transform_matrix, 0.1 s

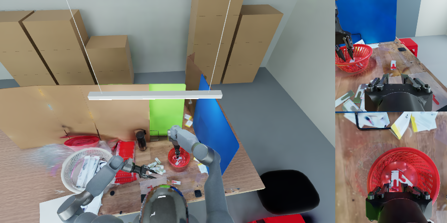R 596 -66 43, -9 -7 -99, -99 -12 9, 31. L 410 93 90, -8 -88 -47, -100 9 0, 33. Camera -73 -11 1296, 68 3 -73, 4 -100 0
right matrix: 0.122 -0.989 -0.086 0.596 -0.991 -0.116 -0.068 -0.066 0.057 0.094 -0.994 0.043; gripper: 0.031
left matrix: -0.036 -0.996 -0.077 0.410 -0.470 0.085 -0.878 0.093 0.882 0.005 -0.472 0.090; gripper: 0.033

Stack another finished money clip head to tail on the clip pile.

right matrix: 0.120 -0.989 -0.087 0.596 -0.991 -0.114 -0.067 -0.069 0.056 0.095 -0.994 0.041
left matrix: -0.036 -0.996 -0.076 0.410 -0.471 0.084 -0.878 0.093 0.882 0.004 -0.472 0.090; gripper: 0.034
